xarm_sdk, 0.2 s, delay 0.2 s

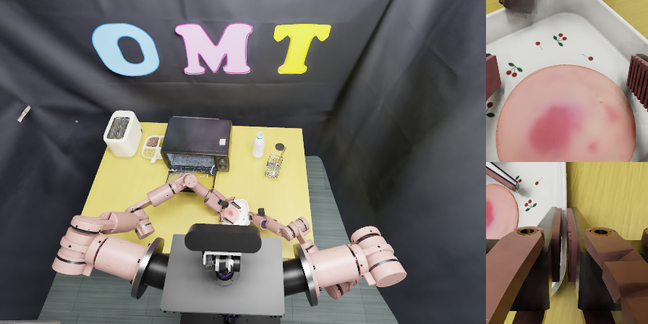R 301 -81 32, 50 41 -76, 19 -91 -37, 4. L 293 -9 21, -29 -72 -63, -93 37 1, 80. Camera -145 -34 1276, 52 0 -85, 3 -100 2
right.set_servo_cartesian([300.7, -80.7, 32.4, -154.1, -32.0, -2.7])
right.set_gripper_position(37)
left.set_servo_cartesian([292.6, -8.6, 21.2, 179.4, -50.8, -111.3])
left.set_gripper_position(833)

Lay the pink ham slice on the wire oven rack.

right.set_servo_cartesian([300.5, -80.6, 32.3, -154.1, -32.0, -2.7])
right.set_gripper_position(0)
left.set_servo_cartesian([292.2, -7.7, 17.4, 179.2, -50.8, -111.1])
left.set_gripper_position(850)
